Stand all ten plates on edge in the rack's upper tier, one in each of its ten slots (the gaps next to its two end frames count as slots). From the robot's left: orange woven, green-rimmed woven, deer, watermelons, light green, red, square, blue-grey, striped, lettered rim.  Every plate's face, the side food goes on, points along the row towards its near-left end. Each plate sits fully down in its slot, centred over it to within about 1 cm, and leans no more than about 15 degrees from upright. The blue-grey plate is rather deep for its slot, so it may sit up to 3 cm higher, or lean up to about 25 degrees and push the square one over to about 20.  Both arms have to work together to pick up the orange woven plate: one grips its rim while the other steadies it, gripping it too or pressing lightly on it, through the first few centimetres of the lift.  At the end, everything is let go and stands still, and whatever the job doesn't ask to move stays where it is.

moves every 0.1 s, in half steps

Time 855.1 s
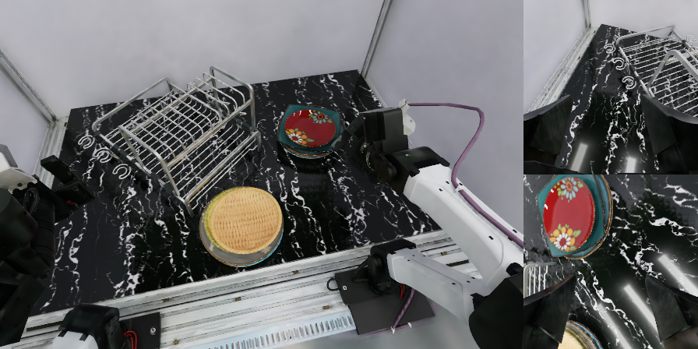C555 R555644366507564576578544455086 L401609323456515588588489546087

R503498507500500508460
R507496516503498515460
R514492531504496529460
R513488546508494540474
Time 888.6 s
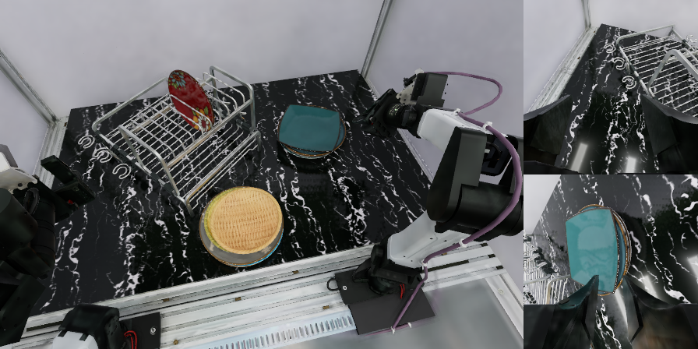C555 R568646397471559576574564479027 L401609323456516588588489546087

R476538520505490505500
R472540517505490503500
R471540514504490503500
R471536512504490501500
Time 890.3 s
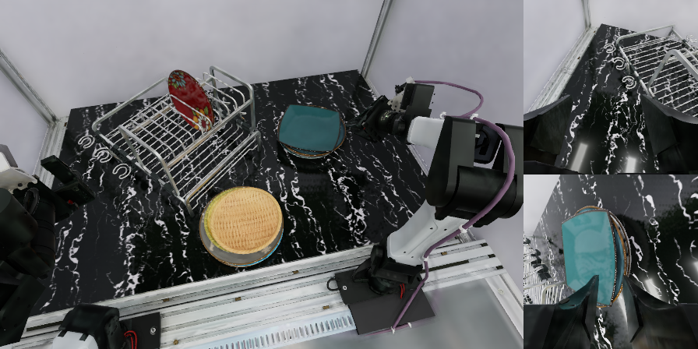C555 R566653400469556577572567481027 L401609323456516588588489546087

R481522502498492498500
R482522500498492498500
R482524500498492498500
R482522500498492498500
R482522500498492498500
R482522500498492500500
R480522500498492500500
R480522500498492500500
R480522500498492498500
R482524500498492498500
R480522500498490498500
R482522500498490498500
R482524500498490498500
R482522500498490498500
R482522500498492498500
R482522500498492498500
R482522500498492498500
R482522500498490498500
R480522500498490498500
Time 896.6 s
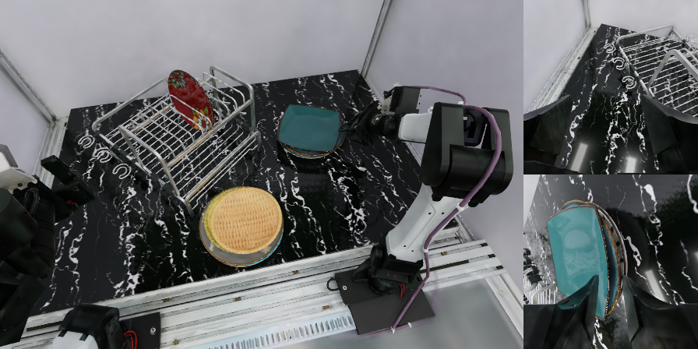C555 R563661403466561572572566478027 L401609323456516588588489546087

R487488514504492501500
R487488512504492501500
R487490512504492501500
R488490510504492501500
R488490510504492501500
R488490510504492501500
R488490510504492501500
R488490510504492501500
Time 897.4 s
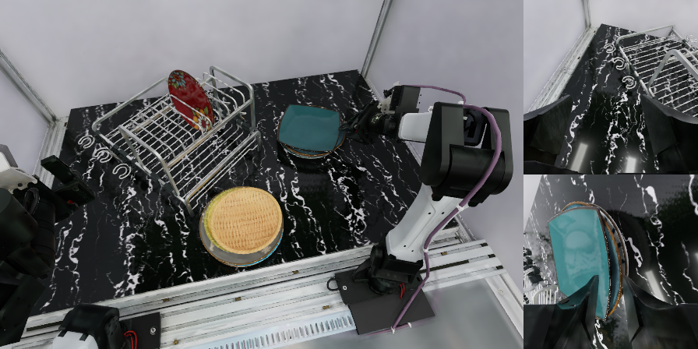C555 R562661404466560572572566479027 L401609323456516588588489546087

R488492510504492501500
R491494506502494500500
R496498501
R498500500
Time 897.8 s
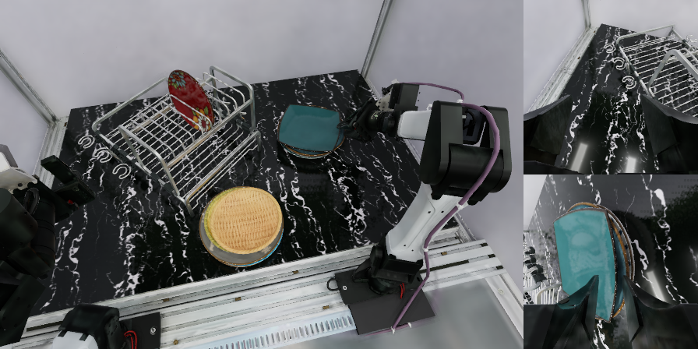C555 R561660405463559572571567481027 L401609323456516588588489546087

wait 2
R496506501
R493510503
R491514502
R491514504
R493510507
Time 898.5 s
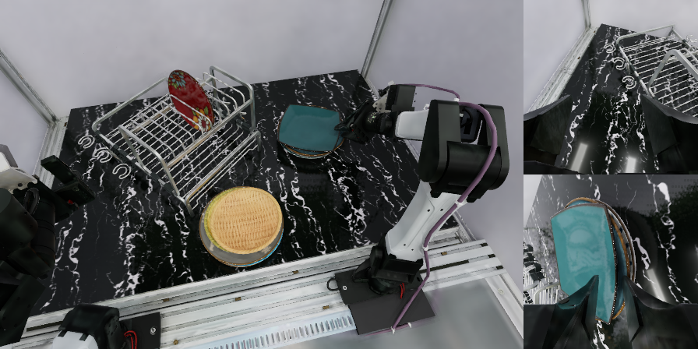C555 R559662405462560571572567481027 L401609323456516588588489546087

R496508507
R499506506
R501506504
R502504502
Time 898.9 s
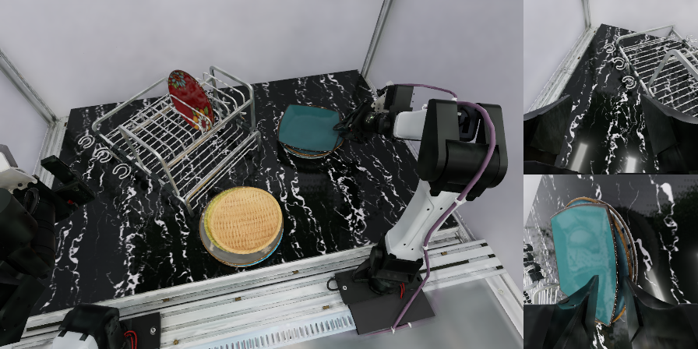C555 R559662405462560571572567482027 L401609323456516588588489546087

R504504503
R504504503
R504504503
R504504503
R504504503
R502504502
R502504500
R500504498
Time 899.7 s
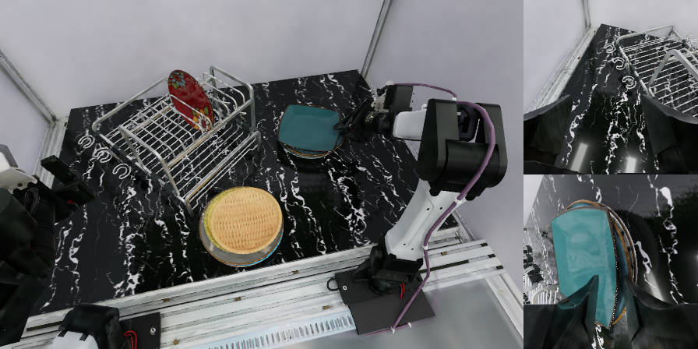C555 R559662406463559571572567482027 L401609323456516588588489546087

R501504496
R501504496
R501504496
R501504496
R501504496
R501504496
R501504496
R501504496
R499506496
R499504496
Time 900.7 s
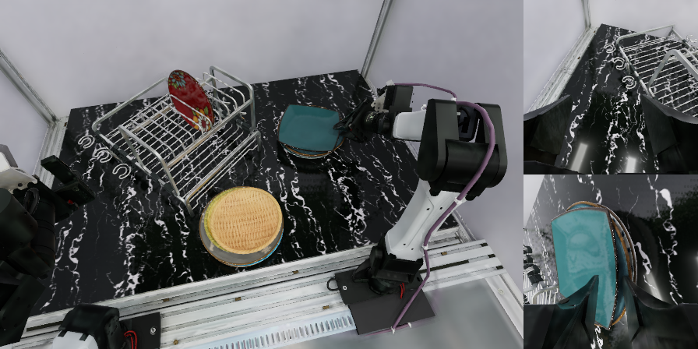C555 R559662406463559572572567483027 L401609323456516588588489546087

R499504496
R501504496
R501504496
R501504496
R501504496
R501504496
R501504496
R501504496
R501504496
R496504497498498500500
R492506498
R490508498
R488510500
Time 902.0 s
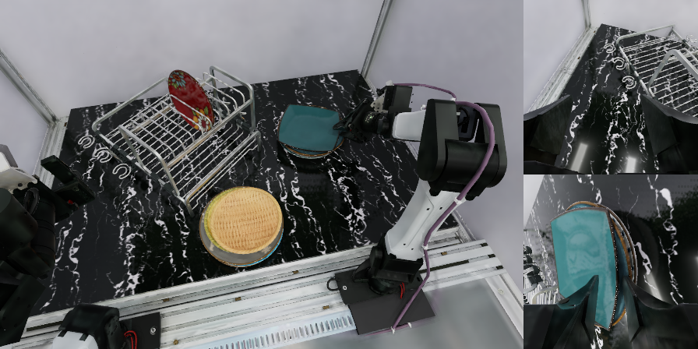C555 R559662406463559572573567483027 L401609323456516588588489546087

R488512500
R485512501
R487510503
R489510504
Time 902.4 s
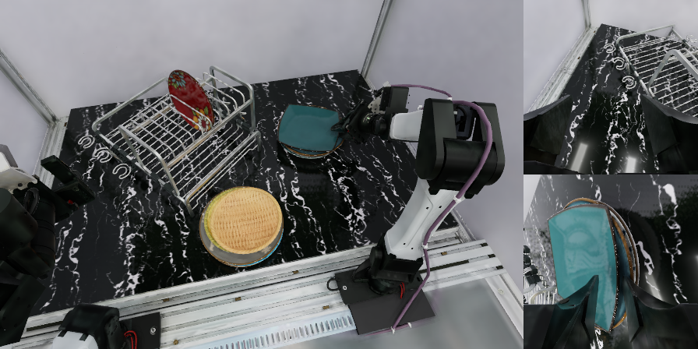C555 R557664406463559572573566482027 L401609323456516588588489546087

R491508502
R492508500
R492506500
R492506498
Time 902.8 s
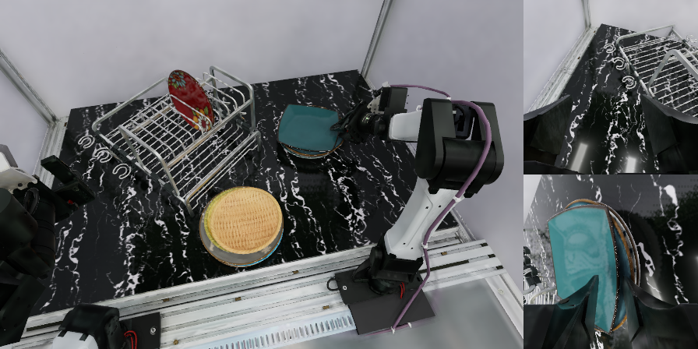C555 R557664407463559572573566482027 L401609323456516588588489546087

R492506498
R494506499
R494506499
R494506499
R494506499
R494506499
R494506499
R494504499
R500500500500500500500
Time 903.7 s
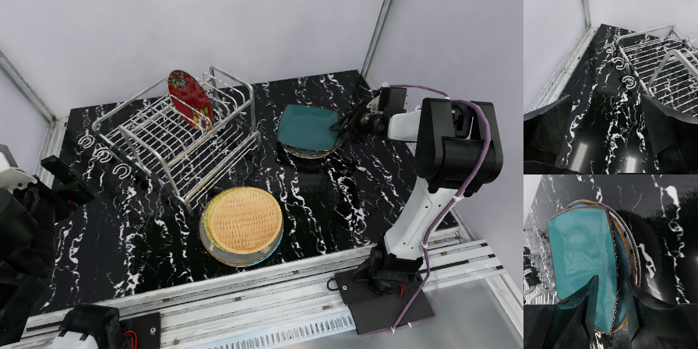C555 R557664407463559572573567483027 L401609323456516588588489546087

R500500500
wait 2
R504504499500500500492
R509508498500500500492
R511510496500500500484
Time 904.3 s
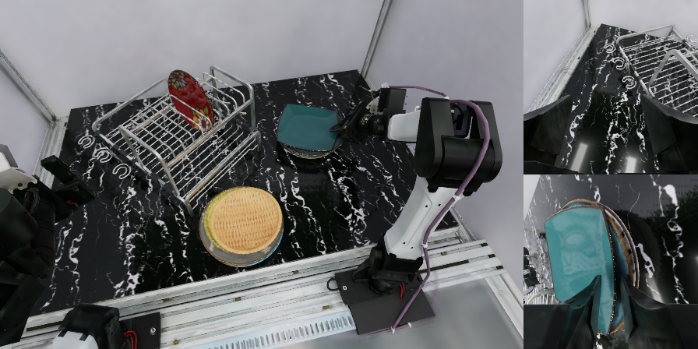C555 R557665407464559572573566482019 L401609323456516588588489546087

R515508497502500500490
R513504497502500500483
R510498500502498500490
R508498500502498500492
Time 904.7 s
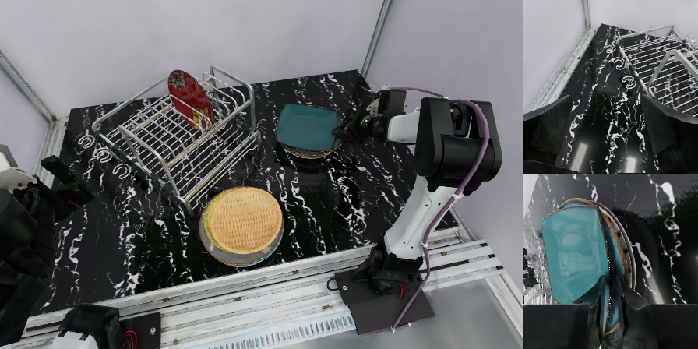C555 R557666407464559572572567482009 L401609323456516588588489546087

R508498500502498500492
R508498500502498500492
R511488498
R513476498
R509454498501498496492
R506430499499498494492
R502398500499498485492
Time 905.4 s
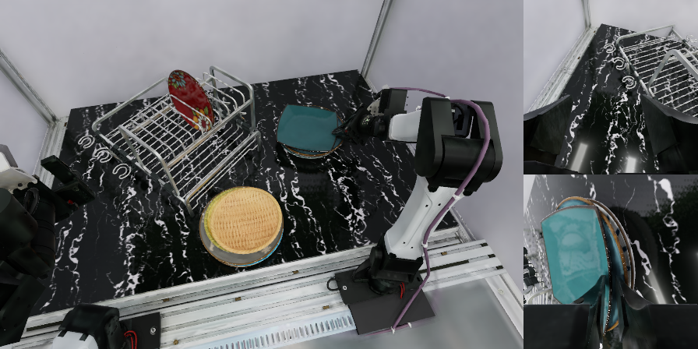C555 R557665406463562570572566479009 L401609323456516588588489546087

R497364505500498478492
R492350511503498466493
R487350512501498455493
R489370504500500449494
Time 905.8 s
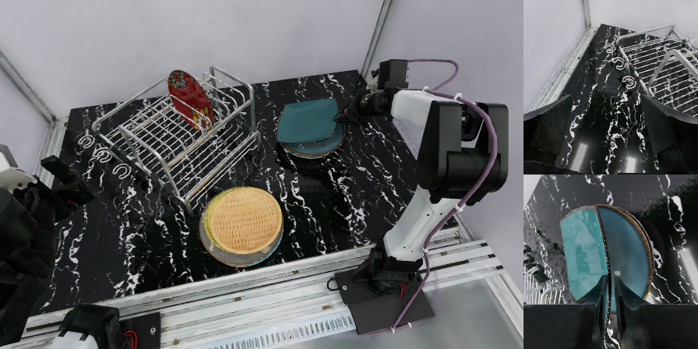C555 R555650408470568567581555480006 L401609323456516588588489546087

R493388494499500445495
R497382473505496446495
R501366457513492446495
R504346440523484449495
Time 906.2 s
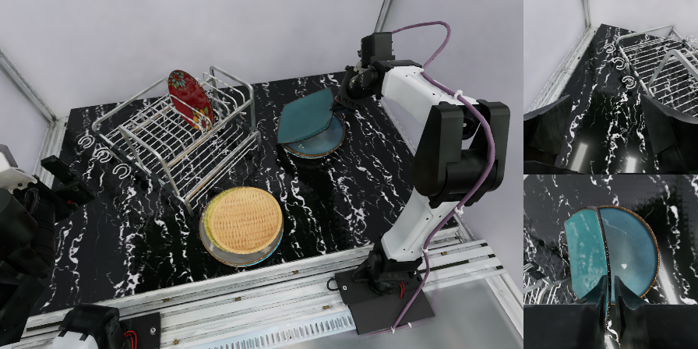C555 R550639406483574565592536484005 L401609323456516588588489546087

R512366449524488462496
R508354449531484468496
R503336454540482473496
R500348469540484482496
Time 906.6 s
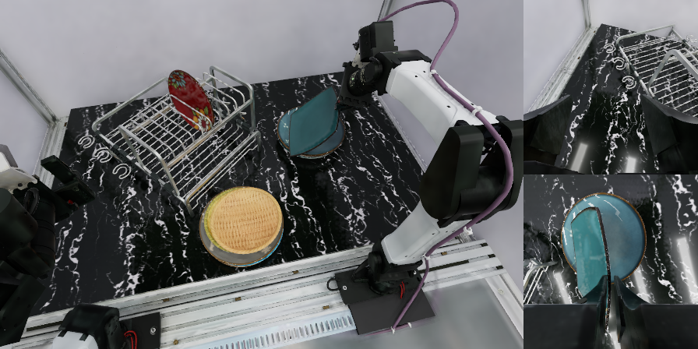C555 R550630397489575565598520494005 L401609323456516588588489546087

R491322463548480483496
R495342483545486491496
R491326476551482490496
R495348485546488495496
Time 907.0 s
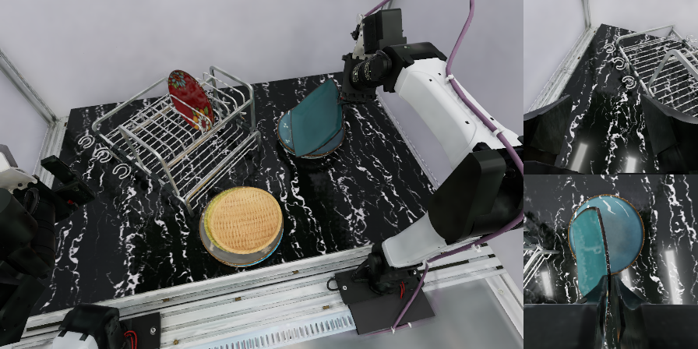C555 R549620392487571570599513505005 L401609323456516588588489546087

R490328469552482494496
R494346478547488497496
R486324467554482495496
R488342477549486500496
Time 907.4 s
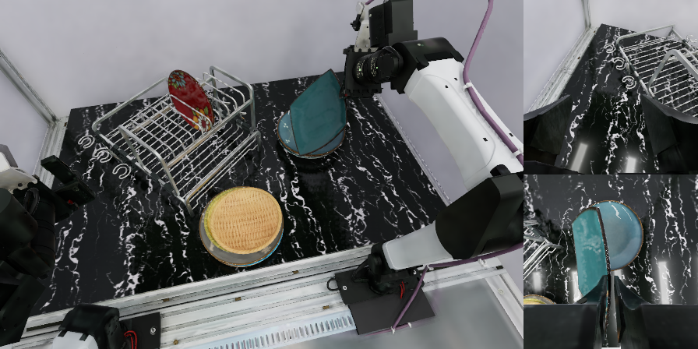C555 R547611388484566574599509514005 L401609323456516588588489546087

R483324462554480497496
R490344471549486500496
R481328455554480497496
R484348466549486500496
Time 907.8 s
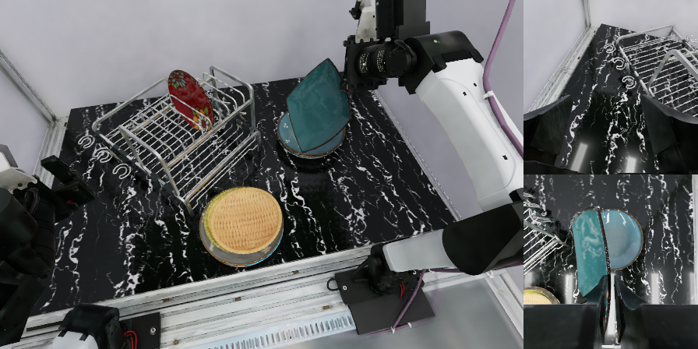C555 R544602383479560577597503524005 L401609323456516588588489546087

R477332452553480499496
R489350465551486502496
R478336449555482499496
R486354460551488502496
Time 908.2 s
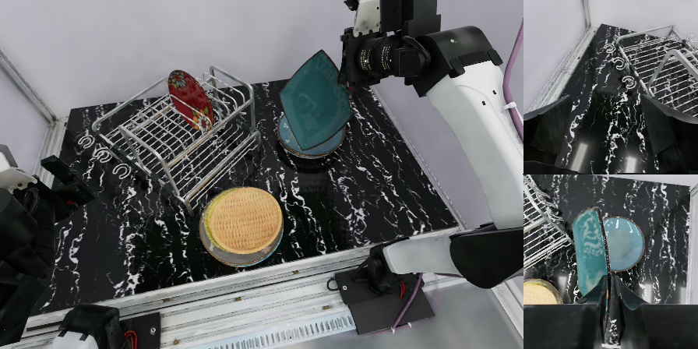C555 R540593377473555579594497534005 L401609323456516588588489546087

R472336445557482499496
R486352458552490505496
R479352453552488505496
R474354448554488505496
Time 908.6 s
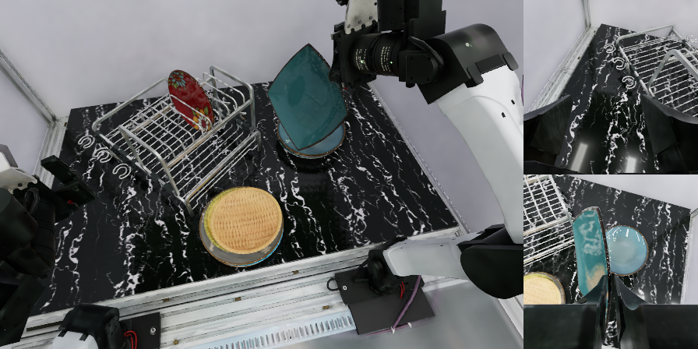C555 R533586371466549580589490544005 L401609323456516588588489546087

R469354443556488505496
R483364456551494508496
R482362458551498512496
R479360463551500512496
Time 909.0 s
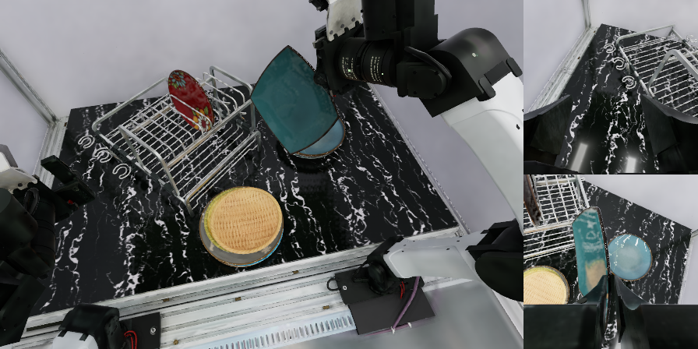C555 R524582364459545579583481553005 L401609323456516588588489546087

R470358459553500513496
R455354472550496516496
R456356495545502519496
R464360517543508521496
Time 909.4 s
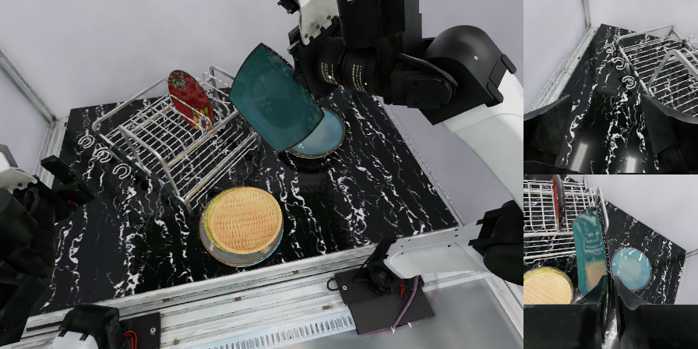C555 R512576358452539579575472560005 L401609323456516588588489546087

R479372522538512522496
R491376525534512525496
R501372527533512529496
R505368527532514531496
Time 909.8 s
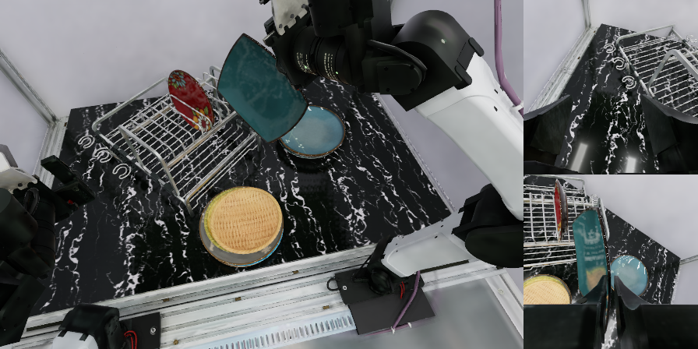C555 R506573361453538580574468559005 L401609323456516588588489546087

R509376524530512531496
R512382523529512530496
R515388517527512530496
R515388515527510530496
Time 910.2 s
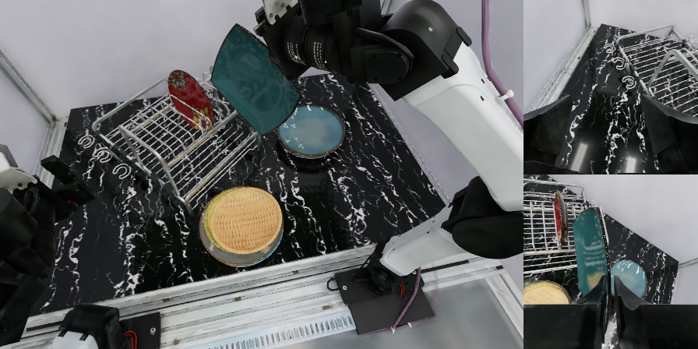C555 R503571363453536580574468559005 L401609323456516588588489546087

R517388516527510530496
R517390516525512528496
R517392516525510528496
R522396513525510528496
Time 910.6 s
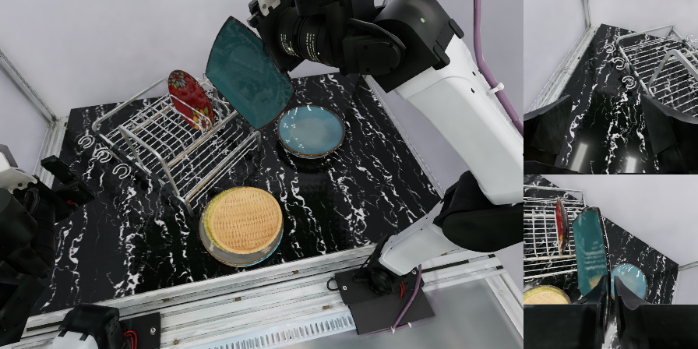C555 R501569365452535580575468558005 L401609323456516588588489546087

R529402508525510528496
R532402504525510528496
R532402504525510528496
R532402504525510528496
R532402504525510528496
R532402504525510528496
R530402504523510527496
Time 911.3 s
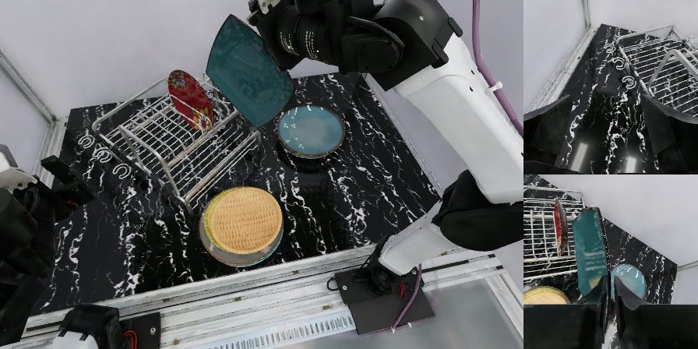C555 R501567365453534581575468557005 L401609323456516588588489546087

R526408501523510527496
R518422500520506524496
R511446498515504517496
R504462501509502514496
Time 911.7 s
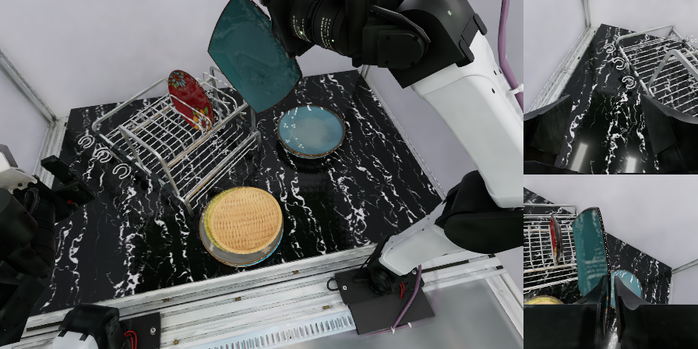C555 R504561365454527585579469553005 L401609323456516588588489546087

R500466502510500512496
R500466502508500512496
R500468502508500512496
R498468502508500512496
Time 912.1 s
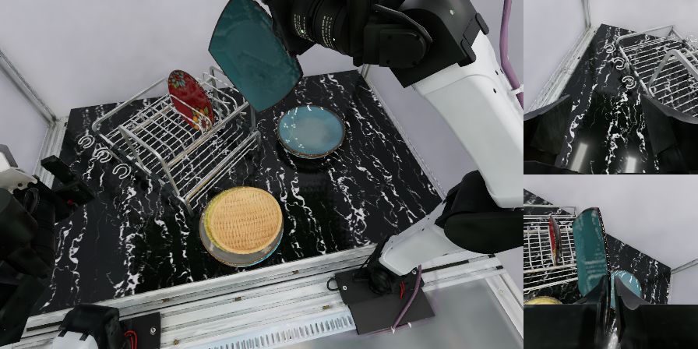C555 R505560366454526585579469553005 L401609323456516588588489546087

R498472502508500512496
R496472501508500512496
R496472501508500512496
R496472501508500512496
R496472501508500512496
R496472501508500512496
R496474501508500512496
R498478500506500509496
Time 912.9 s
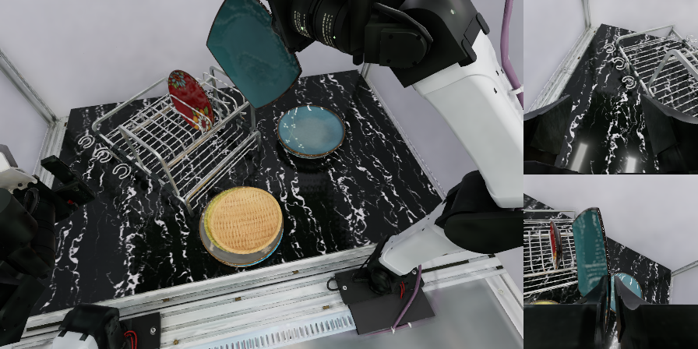C555 R504558366453523585580470552005 L401609323456516588588489546087

R500484500505500507496
R502490498
R500494498
R501496496
R501494496
R486498509501500504496
R469500524503502507496
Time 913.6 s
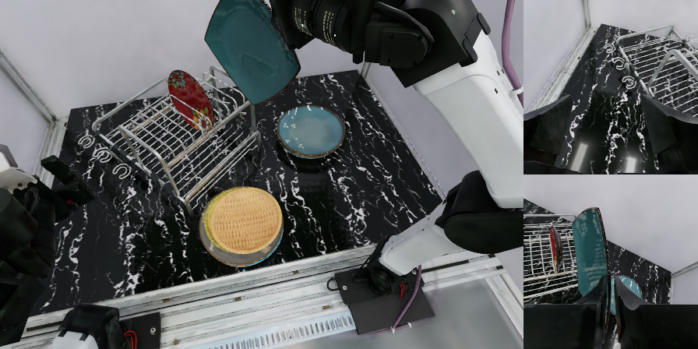C555 R504557366453521586581471551005 L401609323456516588588489546087

R446502542505504507496
R425510558504504509496
R423518558501502506496
R420522561
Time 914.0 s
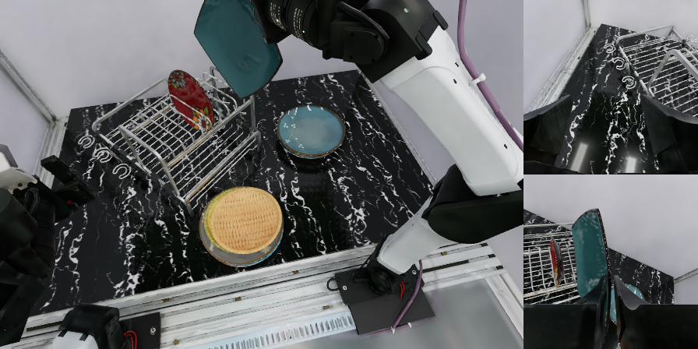C555 R496559373455519587582471549005 L401609323456516588588489546087

R423516558
R437502548502496509496
R439504551502496509496
R441510547501494506496
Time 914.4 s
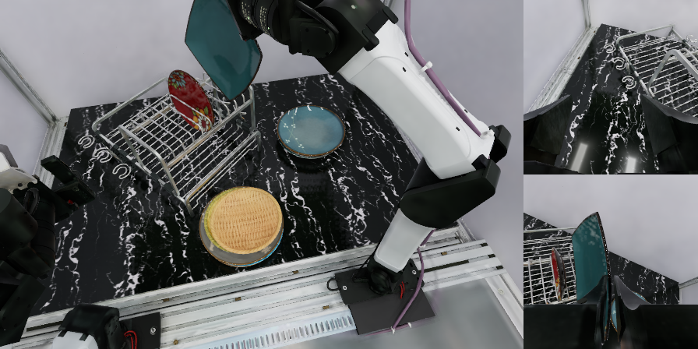C555 R488561381455518587583472548005 L401609323456516588588489546087

R442510545501492506496
R448512536499492504496
R454518527500492502496
R459516520500492502496
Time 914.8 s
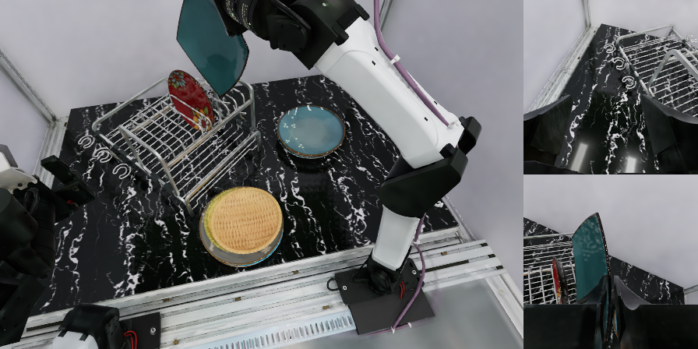C555 R482563386454518587583472549005 L401609323456516588588489546087

R463514519500492502496
R466512518500492502496
R468512518500492502496
R471516514500494502496
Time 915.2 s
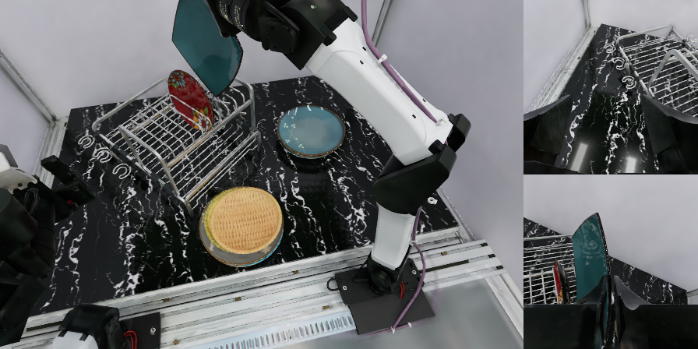C555 R479564388454518587582473550005 L401609323456516588588490546087

R473516513500494502496
R473518511500494502496
R473522511500494502496
R476526509498494500496
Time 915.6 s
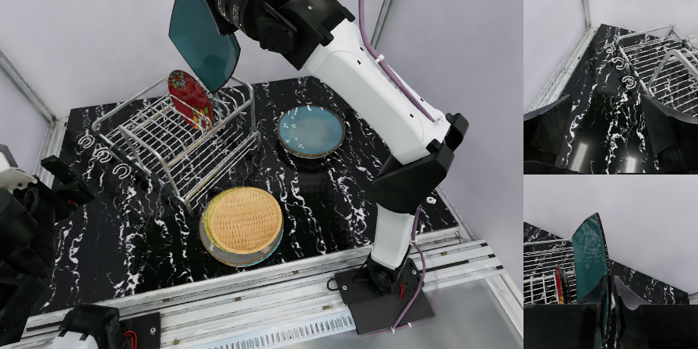C555 R478563389453515587583474549005 L401609323456516588588490546087

R476530509496494497496
R480530506495494495496
R480528506496494497496
R480528506496494497496
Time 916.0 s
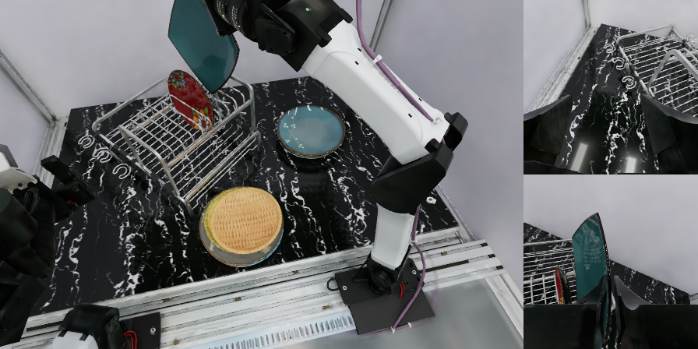C555 R478563389453515587583474549005 L401609323456516588588490546087

R480528506496494497496
R483526505495494495496
R483524505495494497496
R485524503496494497496
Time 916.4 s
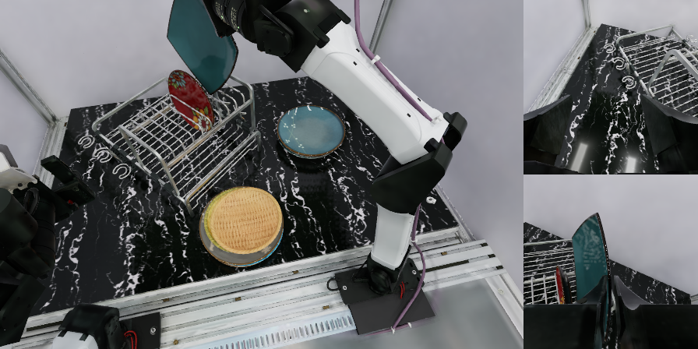C555 R477564389452515587583474550005 L401609323456516588588490546087

R485522505496496497496
R487522503497496495496
R489518504496496497496
R489518504496496497496
R489518504
R489518504496496497496
R489518504
R489518504
R489518504
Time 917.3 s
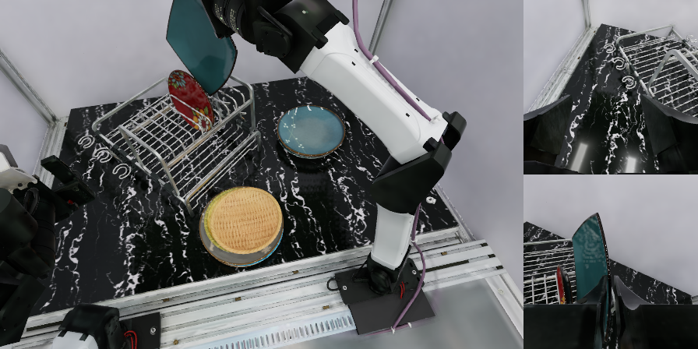C555 R476565389452515586582474551005 L401609323456516588588490546087

R491518504
R491516504
R493514503
R496512501
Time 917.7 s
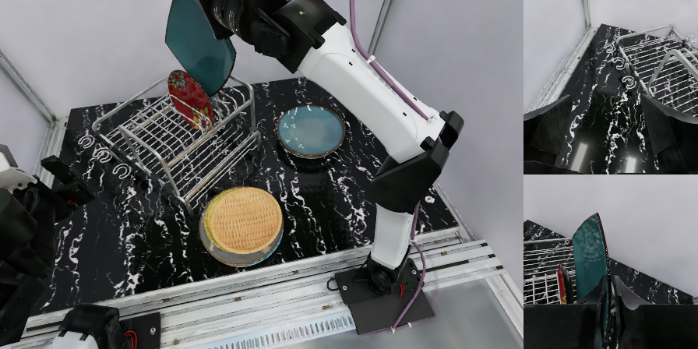C555 R476566389451516586581474552005 L401609323456516588588490546087

R498508502
R500506500
R500506500
R500506500
R496510501501500496496
R491512502503498495496
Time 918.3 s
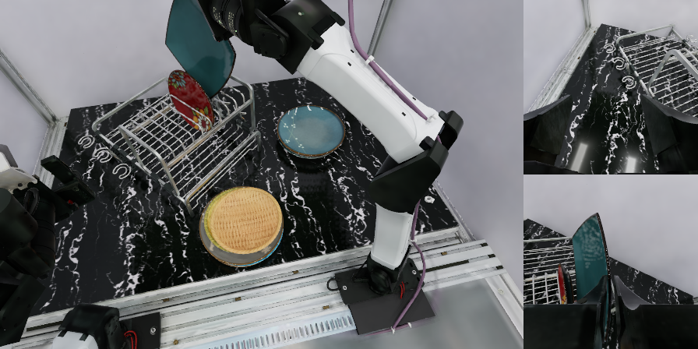C555 R475567390451517585581473552005 L401609323456516588588490546087

R489512502503498495496
R485514501506496493496
R484510499506496493496
R484510499507496495496
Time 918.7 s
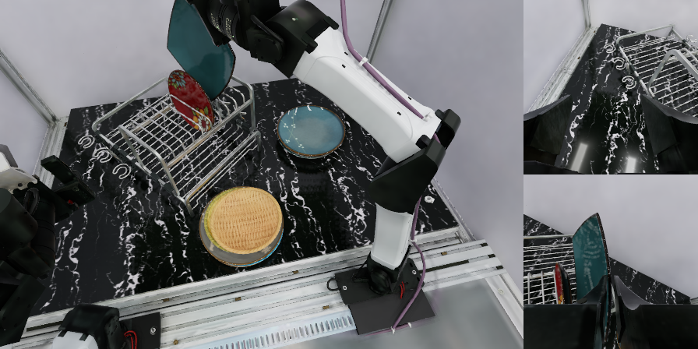C555 R474569391451518585580470552005 L401609323456516588588489546087

R486510497507496495496
R486512497507498497496
R489506492505498497496
R492498488506498499496
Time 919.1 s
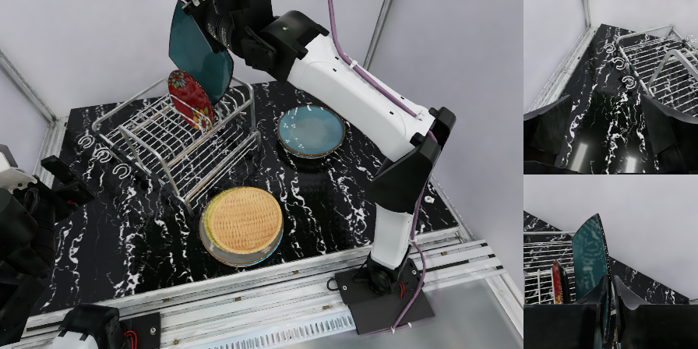C555 R473573392451518585579467552005 L401609323456516588588489546087

R495496485506498499496
R495498485506498501496
R500500482
R504492480506500499496
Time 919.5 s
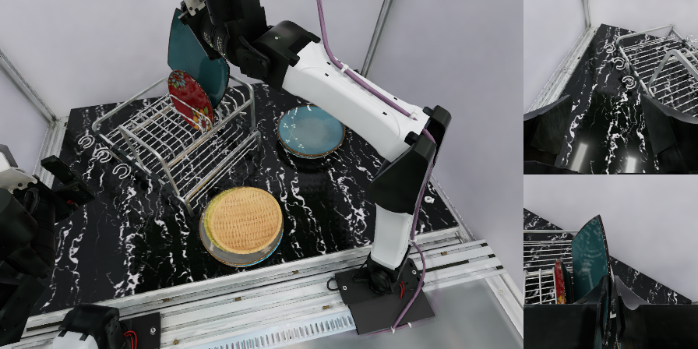C555 R470578392450519585578467553005 L401609323456516588588489546087

R510486482508500502496
R514480480508502502496
R518480481508502502496
R520478480508504500496
